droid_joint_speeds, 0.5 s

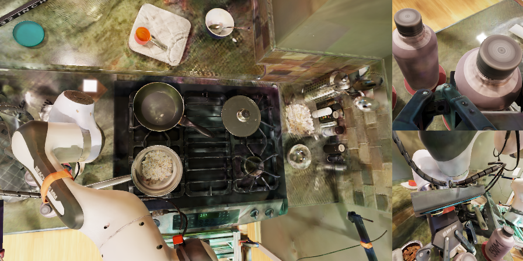R joints 46 32 -11 -85 53 95 53, 394 552 145, -62 48 -62, 57 82 7, 63. Camera 444 216 929, 13 -23 -96, -1 -97 23

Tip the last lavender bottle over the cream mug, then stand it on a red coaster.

[0.01, 0.03, 0.00, -0.03, 0.01, 0.05, -0.03, 0.73]
